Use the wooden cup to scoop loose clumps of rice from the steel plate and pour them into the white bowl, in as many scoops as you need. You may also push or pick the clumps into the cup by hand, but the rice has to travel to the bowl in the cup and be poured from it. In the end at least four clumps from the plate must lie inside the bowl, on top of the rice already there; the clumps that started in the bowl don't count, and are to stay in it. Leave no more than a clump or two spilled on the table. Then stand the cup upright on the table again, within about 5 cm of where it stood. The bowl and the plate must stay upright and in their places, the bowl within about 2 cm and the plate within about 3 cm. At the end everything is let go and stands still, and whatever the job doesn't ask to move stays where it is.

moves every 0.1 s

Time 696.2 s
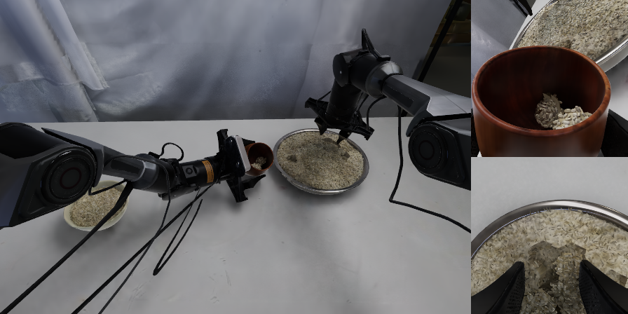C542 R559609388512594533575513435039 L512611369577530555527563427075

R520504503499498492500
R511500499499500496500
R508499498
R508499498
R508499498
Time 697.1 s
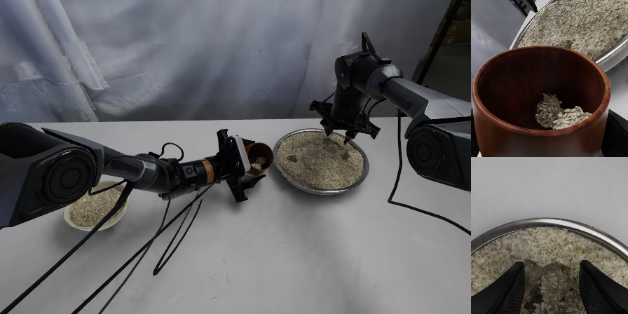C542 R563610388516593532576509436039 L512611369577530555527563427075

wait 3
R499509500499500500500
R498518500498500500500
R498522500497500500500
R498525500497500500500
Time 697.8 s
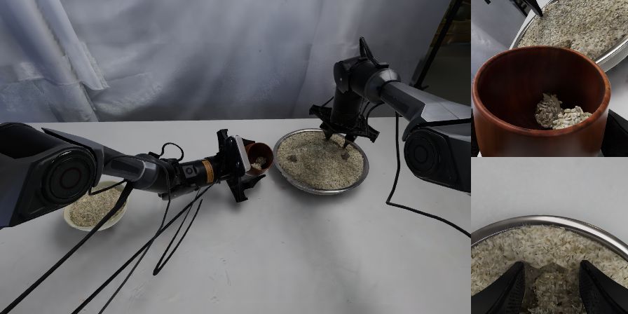C542 R563614387516594530576507436039 L512611369577530555527563427075

R494517498
R489508495
R491504496500500501493
R495504498500500501493
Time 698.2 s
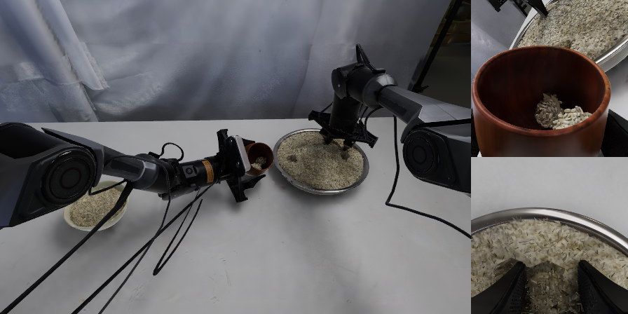C542 R563616386517594528576506435035 L512611369577530555527563427075

R495504500500500501477
R495504500500500501481
R493490499502500502490
R491476498503500503500
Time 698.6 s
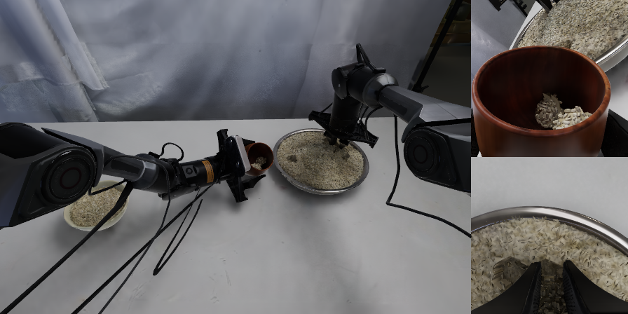C542 R563615386517594528576506435015 L512611369577530555527563427075

R476458490504504510500
R462445483505508518500
R443453471501511524500
R430466463498512527500
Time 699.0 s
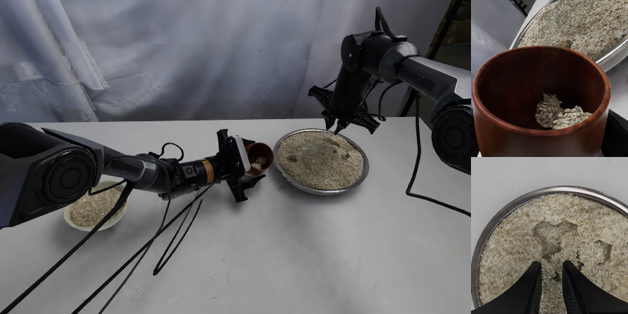C542 R554598381504594533568521429015 L512611369577530555527563427075

R422484457497513527500
R419496455498513527500
R419499458501513527500
R419498460503514528500
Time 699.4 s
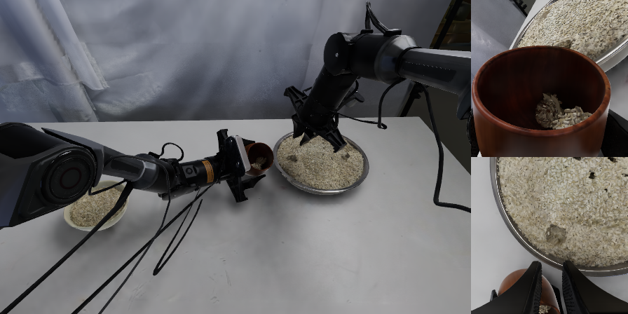C542 R531595366484594532549535420015 L512611369577530555527563427075

R429503471503512524500
R439509481502510520500
R458516495501506513500
R474519503501504507500
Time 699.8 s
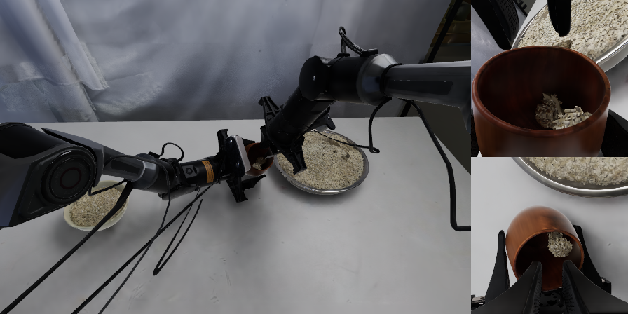C542 R514597360471589536536545418015 L512611369577530555527563427075

R484521508500503504500
R487523508500502502500
R489517506
R490508504
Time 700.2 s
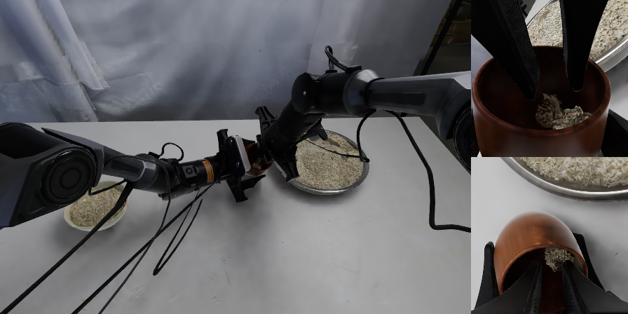C542 R512604362471589536533545417015 L512611369577530555527563427075

R491502503
R492500502
R492500502
R492500502
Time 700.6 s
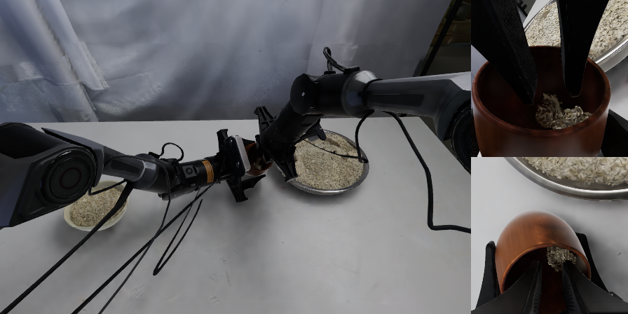C542 R512604362471588537533545417015 L512611369577530555527563427075

R494500501
R496501500
R498501500
hold
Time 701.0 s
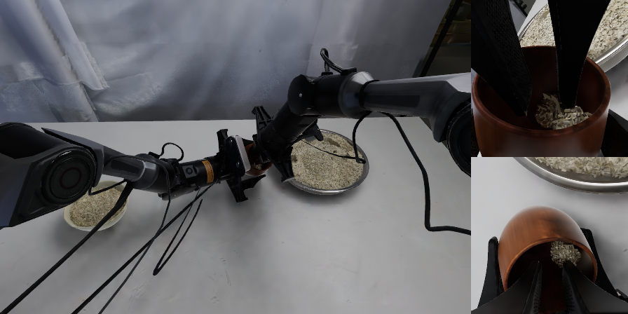C542 R510604363470588537532546417015 L512611369577530555527563427075

hold
hold
hold
R505488495500500500516
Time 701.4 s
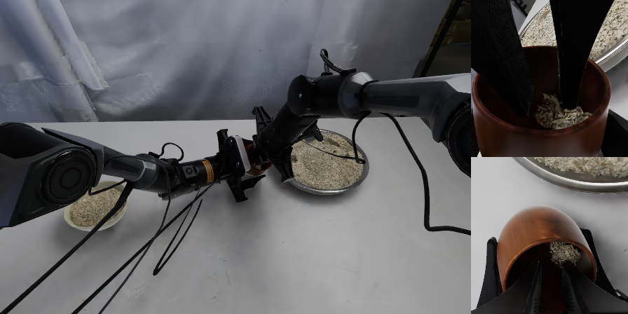C542 R510604363470588537532546417018 L512611369577530555527563427075

R509477490500500500516
R527479498494504495518
R544488507488508489511
R559508522483512484506
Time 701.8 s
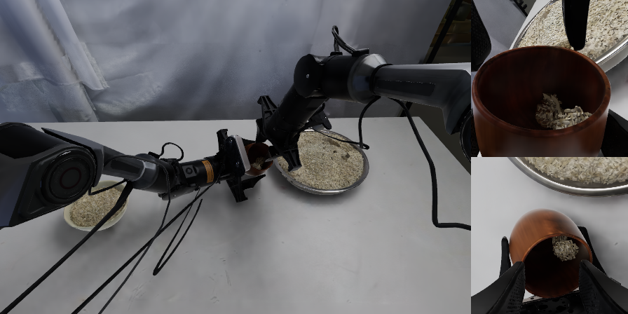C542 R515598364474591533530540413039 L512611369577530556527563427075

R567523532481514480500
R556533525485512483500
R544536514489509487500
R526523505494505492500
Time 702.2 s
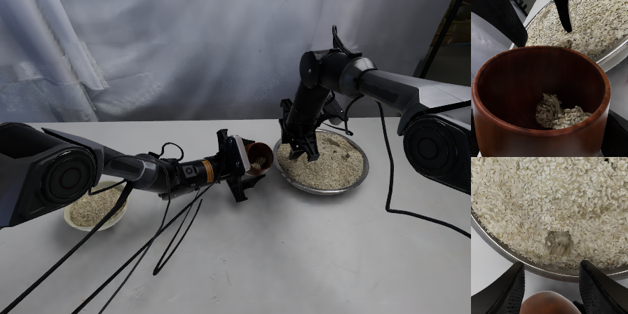C542 R530607372492597522524523406040 L512611369577530556527563427075

R515510501497502495500
R509501499499501497500
R508499499
R508499499
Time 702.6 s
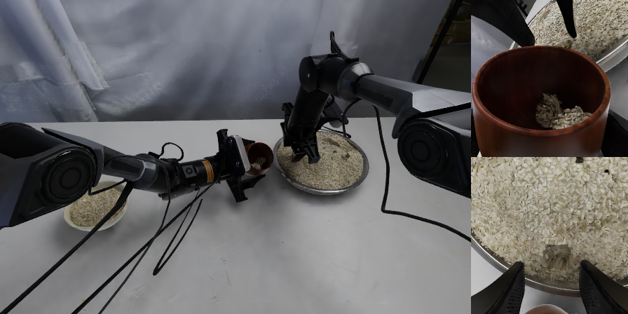C542 R531609373494598521524522405040 L512611369577530556527563427075

R508499498
R507499498
R506499499
R504499499
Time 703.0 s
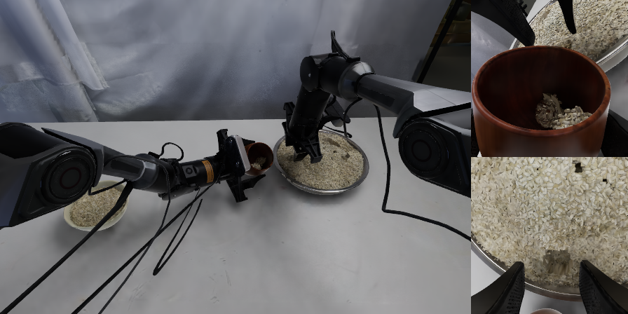C542 R533609373495598521524522405040 L512611369577530556527563427075

R502500499
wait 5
R499509500498500499500
R499518499496500499500
R499522499497500499500
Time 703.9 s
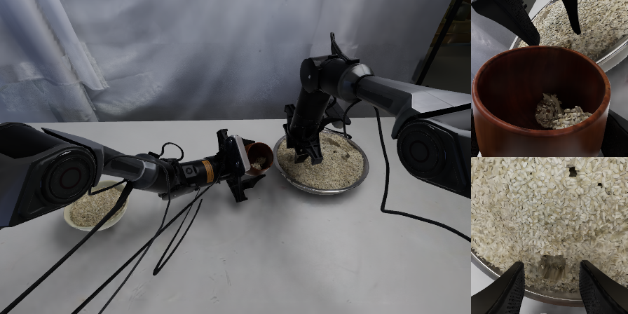C542 R533611373496598519524519405040 L512611369577530556527563427075

R499523500
R499516501
R498510502
R503506504
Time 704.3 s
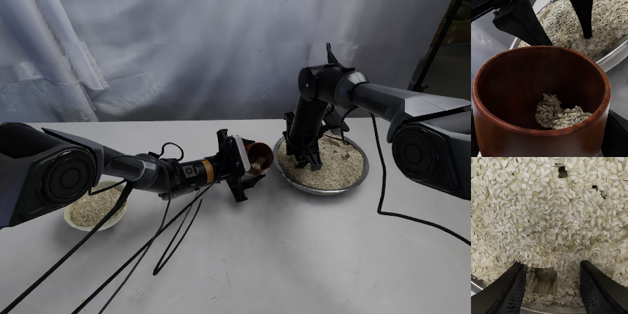C542 R534615372497599517524517404040 L512611369577530556527563427075

R509504505
R513505506
R515505507
R508506505500499500493
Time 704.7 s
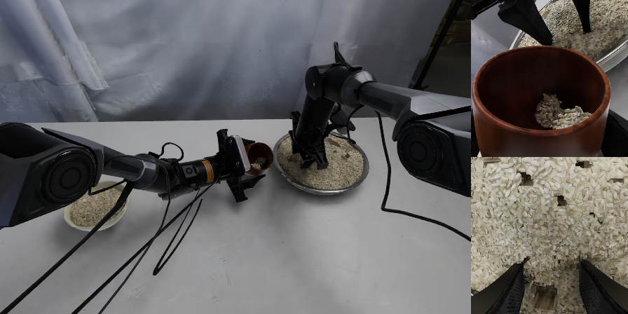C542 R537615373497599517523517404040 L512611369577530556527563427075

R501507503500499500493
R497507502500499501477
R496506502500499501480
R495490502502498502490
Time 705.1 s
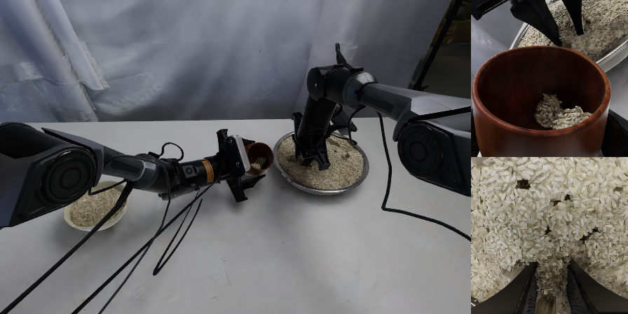C542 R538616373498599516523516404021 L512611369577530556527563427075

R494475501504498503494
R482455494508494507494
R470439486511491512494
R450447474514488516504
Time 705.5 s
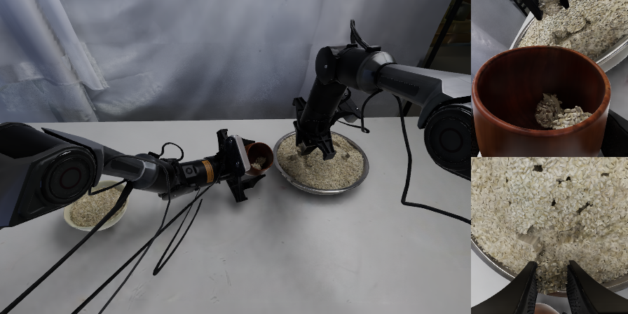C542 R535602370491597523526525407021 L512611369577530556527563427075

R434461467517486518500
R431486470515488516500
R436503478513490513500
R455514493509494508500
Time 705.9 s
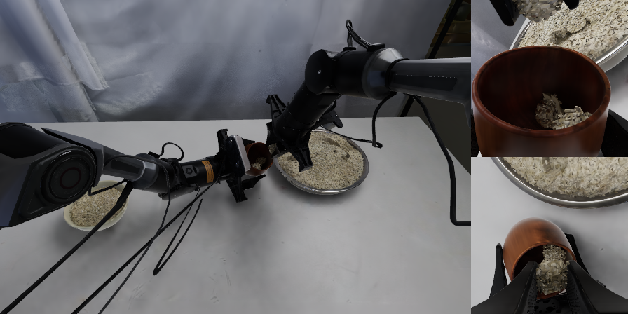C542 R516597360473590534532542415021 L512611369577530556527563427075

R471517504506497505500
R482517511503499503500
R487520512
R489514509
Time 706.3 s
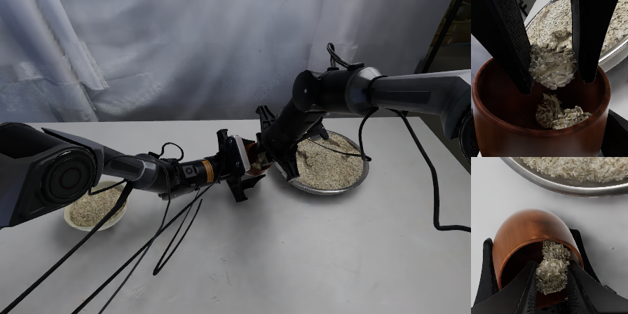C542 R512602361471589535532544416020 L512611369577530556527563427075

R491505507502500502500
R492499506503500502500
R492498505503499502500
R492499504502499502500
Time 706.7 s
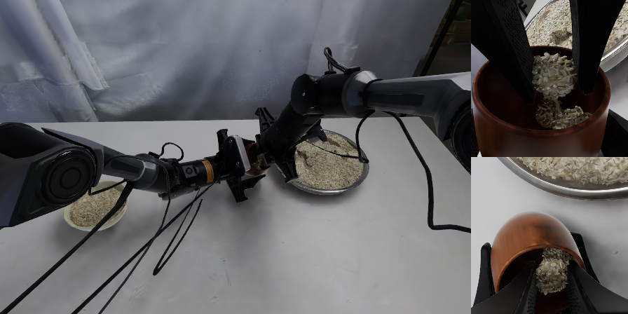C542 R512604362471589536532544416020 L512611369577530556527563427075

R492499504
R493499503
R495499502
R498499501
